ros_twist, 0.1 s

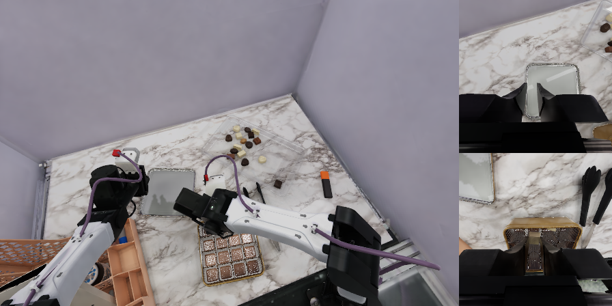R 287 -31 75, 33 -7 -94, -17 -99 1, 24. L 516 169 97, 80 -29 -53, -35 -94 0, 26. Camera 125 -10 756, 50 -17 -85, -34 -94 -1

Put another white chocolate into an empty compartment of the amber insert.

right_twist: {linear: {x: 0.000, y: 0.000, z: 0.000}, angular: {x: 0.00, y: 0.00, z: 0.00}}
right_gripper: {position: 0.000}
left_twist: {linear: {x: 0.000, y: 0.000, z: 0.000}, angular: {x: 0.00, y: 0.00, z: 0.00}}
left_gripper: {position: 0.026}
